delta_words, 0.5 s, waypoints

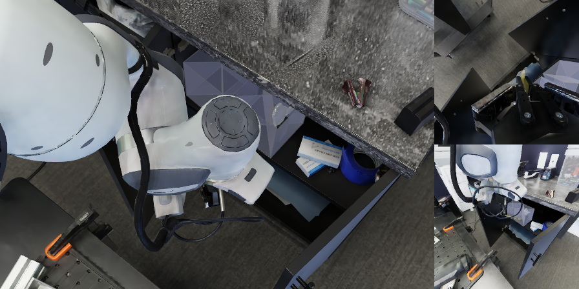R -23 782 343, -13 97 22, -19 -25 95, 7. Camera 733, 0 88 47, 100 0 0

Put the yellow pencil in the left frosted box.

R left 68 down 45 away 57 tipaway 6 cw 28 tipleft 26 close 7
